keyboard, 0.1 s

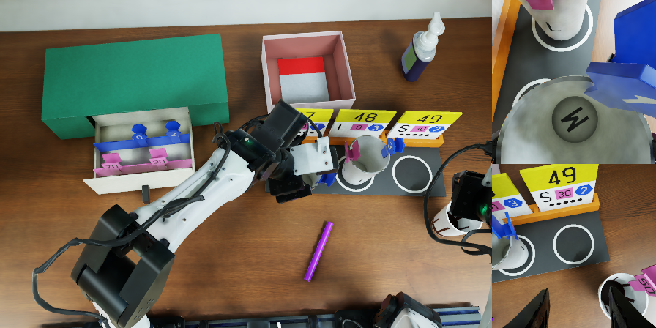R 386 658 217, 12 78 61, 98 1 -20, 37. L 122 775 273, 54 83 12, 16 3 -99, 74. Camera 897, 1 93 36, 100 -1 0

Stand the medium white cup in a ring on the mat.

L> d1 f1 w5 q2 x5
